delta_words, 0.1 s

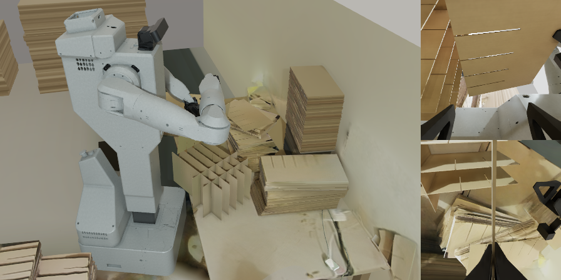R 4 1002 1698, -1 95 31, -62 -25 74, 2. L -76 1128 1831, 18 0 -98, -1 -100 -1, 71. Camera 1420, 0 56 83, 100 0 0

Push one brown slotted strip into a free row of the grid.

R left 20 down 1 away 10 tipnear 2 ccw 2 tipright 2 close 2 L left 3 down 1 near 1 tipaway 0 open 1
